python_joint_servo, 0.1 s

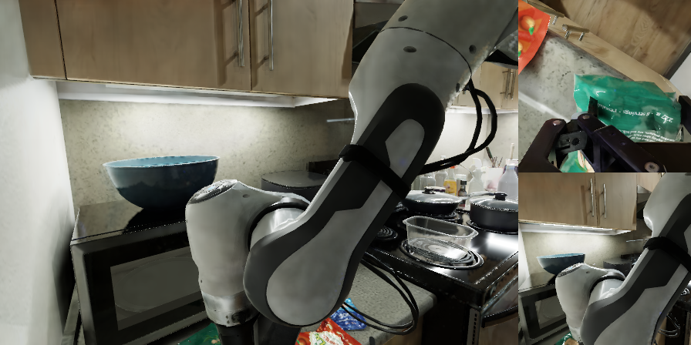R joints 16 27 21 -119 -24 137 29, 460 313 60, -1 -15 -99, -44 89 -13, 76. Camera 167 500 468, 81 -57 -15, -58 -81 -3
arm.servo_j([0.277, 0.471, 0.359, -2.080, -0.419, 2.388, 0.502])
arm.gripper.move(0.076)

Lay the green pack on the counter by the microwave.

arm.servo_j([0.319, 0.534, 0.322, -2.015, -0.471, 2.371, 0.551])
arm.gripper.move(0.036)
